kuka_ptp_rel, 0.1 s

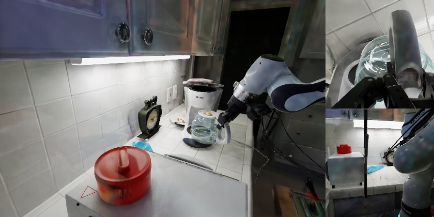R joints 25 -42 -50 -153 -54 139 43, 426 -194 168, 37 -18 -91, 46 89 2, 27. Camera 394 537 492, 39 -85 -34, -90 -43 3

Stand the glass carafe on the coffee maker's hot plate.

PTP_REL {A1 1.13, A2 1.07, A3 -1.64, A4 1.28, A5 0.57, A6 0.36, A7 -1.02}
GRIP(0.4)
